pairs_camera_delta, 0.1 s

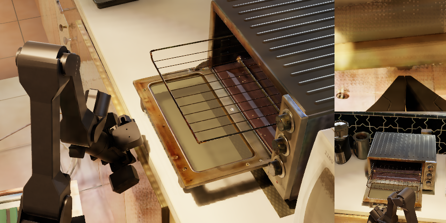R -84 114 1316, 48 32 81, 33 80 -51, 0. Camera 902, 0 -75 -67

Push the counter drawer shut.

position x=+12 y=-3 z=+3 rotation rx=+0.7 ry=+1.1 rz=-0.7
